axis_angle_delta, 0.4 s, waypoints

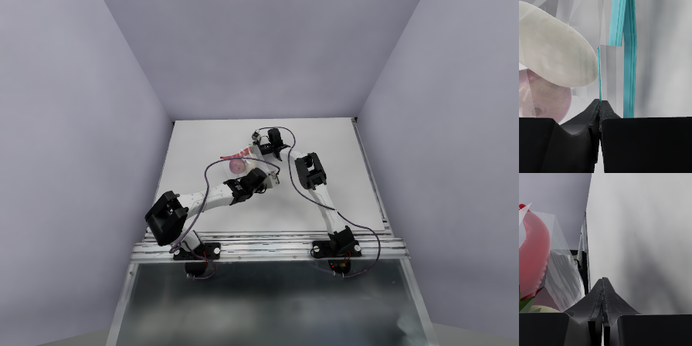R 448 94 51, -15 98 -14, 23 -11 -97, 0. L 294 70 104, 67 -21 -71, -73 -33 -60, 1. Camera -152 13 951, 50 1 -87, -1 -100 -2

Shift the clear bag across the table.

right position: -0.1 0.0 -0.7; rotation: -0.11 -0.29 0.95 2.8
left position: 0.2 0.0 -1.2; rotation: 0.33 -0.93 -0.17 6.1; gripper: 0.0
